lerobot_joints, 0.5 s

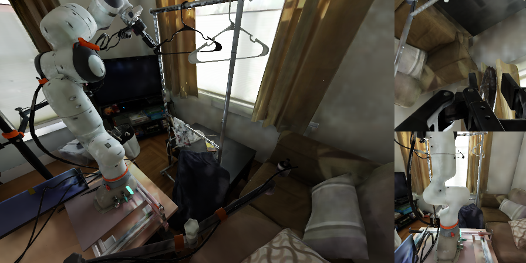R joints 5 -6 30 -75 -32 79 67, 484 178 974, 42 -40 -82, 67 74 -2, 32. Camera -76 -652 1068, 61 55 -57, 67 -74 0
{"j1.pos": 4.8, "j2.pos": -6.4, "j3.pos": 30.1, "j4.pos": -75.2, "j5.pos": -32.3, "j6.pos": 79.1, "j7.pos": 67.0, "grip.pos": 36}

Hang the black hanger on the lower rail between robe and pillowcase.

{"j1.pos": 4.8, "j2.pos": -9.1, "j3.pos": 28.3, "j4.pos": -78.9, "j5.pos": -30.0, "j6.pos": 82.4, "j7.pos": 67.1, "grip.pos": 0}
